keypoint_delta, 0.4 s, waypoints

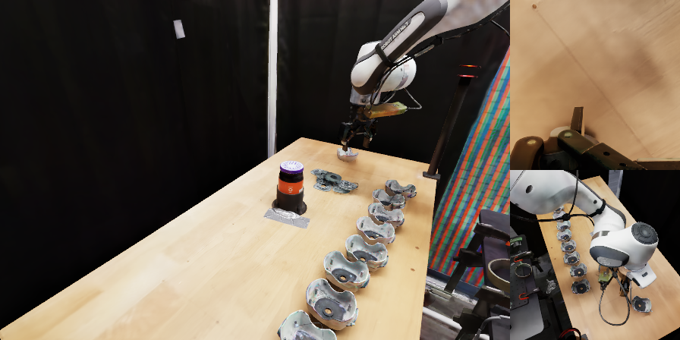R 363 347 839, 2 100 1, -94 2 -34, 88. Camera 442, 0 46 89, 100 0 0

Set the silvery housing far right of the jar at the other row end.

R526509619499501489494498504
